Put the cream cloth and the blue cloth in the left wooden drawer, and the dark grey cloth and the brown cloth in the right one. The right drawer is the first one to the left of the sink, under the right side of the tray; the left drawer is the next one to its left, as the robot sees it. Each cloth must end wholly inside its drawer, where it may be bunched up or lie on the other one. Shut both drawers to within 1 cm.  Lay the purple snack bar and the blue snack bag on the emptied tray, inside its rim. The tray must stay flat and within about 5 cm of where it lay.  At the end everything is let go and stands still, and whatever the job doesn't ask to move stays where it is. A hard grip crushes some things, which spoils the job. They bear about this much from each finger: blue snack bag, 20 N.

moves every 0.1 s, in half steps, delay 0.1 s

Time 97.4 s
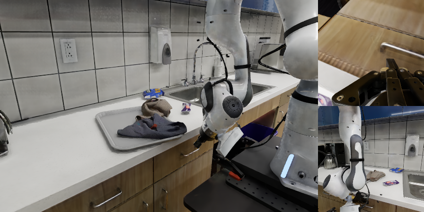C519 R544620462486572568432542440001e566457423

R464550516500496509500
R471550510499498507500
R478550505499498507500
R484550499499498507500
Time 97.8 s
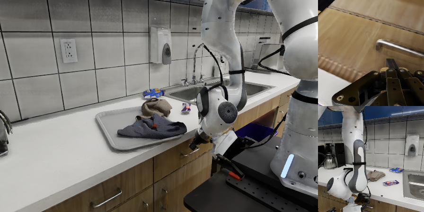C519 R540624465484571569432542440001e563462427

R488548495499498507500
R489544492499498507500
R489542492499498507500
R489540492499498507500
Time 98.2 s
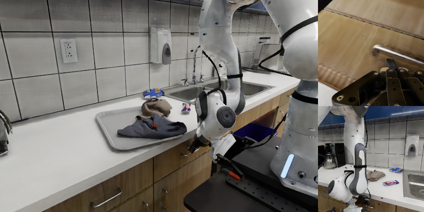C519 R540628466484571569432542440001e562465429

R489540492499498507500
R489534492499498507500
R489530492499498507500
R492526488496498506500
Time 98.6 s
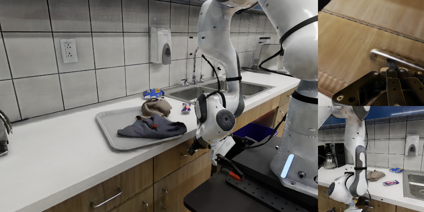C519 R539630466484570569432543440001e561467431

R494524488496498506500
R494524488496498506500e482520505
R494524488496498506500e482520505
R494524488498498505500
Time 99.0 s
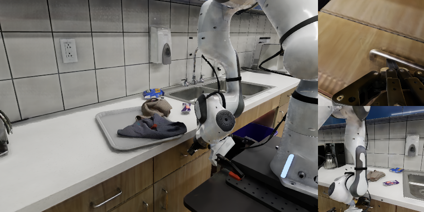C519 R539630466483570569431542441001e561468431

R494524488
R494524488
R500528482495498503500
R507530474491500500500
R514532466486502498500
R520534460480504497500
R528534450473508491500
